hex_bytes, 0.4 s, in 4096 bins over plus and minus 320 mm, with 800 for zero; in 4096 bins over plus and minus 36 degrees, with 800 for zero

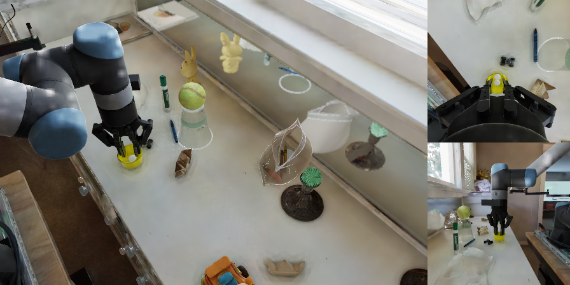R -200 581 513, 0 100 0, 99 0 11, 24. Camera 629, 0 74 68, 100 0 0

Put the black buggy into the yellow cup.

80380479B800800800B82
